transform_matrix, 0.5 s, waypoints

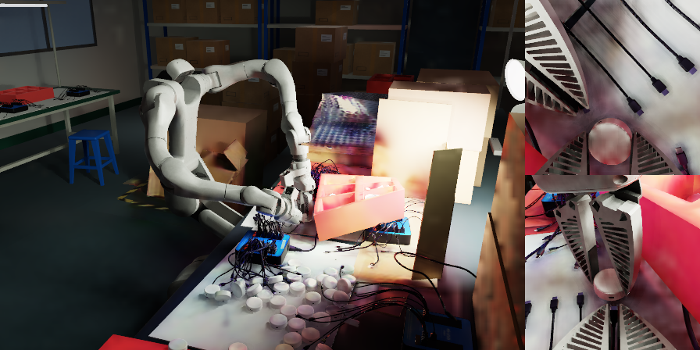R 520 -14 27, 13 82 -56, 98 -18 -2, 8. L 526 48 24, 14 -4 -99, -74 66 -13, 46. Camera 952 -1672 845, -32 88 -34, 94 34 0
right matrix: 0.118 0.984 0.134 0.520 0.547 -0.177 0.818 -0.014 0.829 -0.023 -0.559 0.027; gripper: 0.008
left matrix: -0.655 -0.742 0.144 0.526 -0.753 0.657 -0.040 0.048 -0.065 -0.134 -0.989 0.024; gripper: 0.046

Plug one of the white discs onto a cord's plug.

right matrix: 0.112 0.987 0.117 0.522 0.533 -0.159 0.831 0.001 0.839 -0.031 -0.544 0.026; gripper: 0.000
left matrix: -0.656 -0.740 0.146 0.526 -0.751 0.659 -0.040 0.047 -0.067 -0.135 -0.989 0.024; gripper: 0.002
